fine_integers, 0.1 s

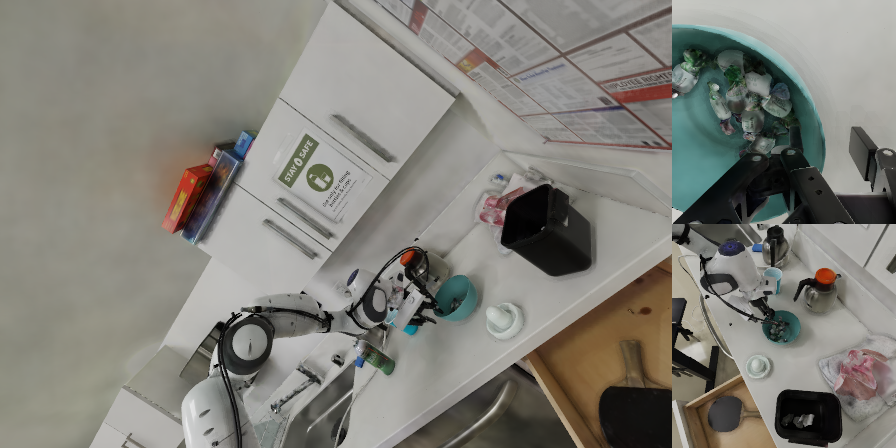R 675 61 59, 22 0 -98, -62 77 -14, 40. Camera 108 -664 597, 66 75 -7, 40 -43 -81
67539,6076,5915,-9895,27628,-1058,3997

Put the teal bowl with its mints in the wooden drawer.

68043,6126,5616,-9857,27566,-1024,4026
